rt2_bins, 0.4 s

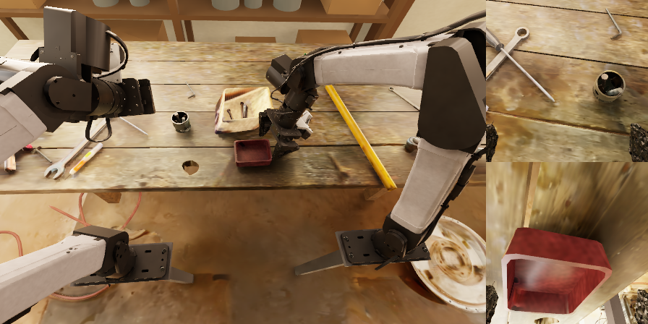R 284 -58 57, -15 33 -93, -96 -28 6, 93. L 306 279 215, 70 10 -71, 12 -99 -2, 89. Camera -70 56 560, 51 -6 -86, -7 -100 3

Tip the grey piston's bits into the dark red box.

0 125 95 143 119 125 134 0 136 106 104 128 102 138 17
